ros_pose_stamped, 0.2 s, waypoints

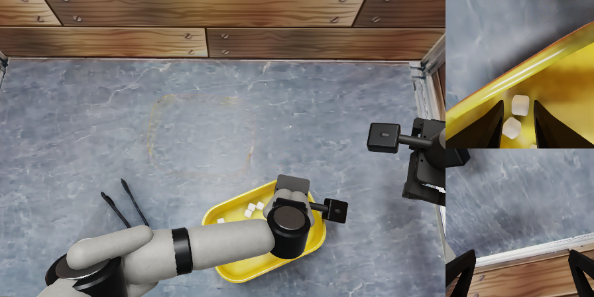R 423 -333 207, -1 0 -100, 96 -27 -1, 89. L 393 -146 24, 15 -14 -98, -97 17 -17, 28. Camera 254 -24 777, 33 4 -94, 4 -100 -3
right_pose: {position: {x: 0.4226, y: -0.3329, z: 0.2069}, orientation: {x: -0.798, y: -0.603, z: 0.005, w: 0.002}}
right_gripper: {position: 0.0893}
left_pose: {position: {x: 0.3928, y: -0.1458, z: 0.0242}, orientation: {x: -0.635, y: 0.766, z: -0.101, w: 0.014}}
left_gripper: {position: 0.0284}

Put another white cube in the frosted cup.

right_pose: {position: {x: 0.4227, y: -0.3329, z: 0.2068}, orientation: {x: -0.795, y: -0.607, z: 0.006, w: 0.004}}
left_pose: {position: {x: 0.3928, y: -0.1458, z: 0.0202}, orientation: {x: -0.636, y: 0.765, z: -0.097, w: 0.016}}
left_gripper: {position: 0.0303}
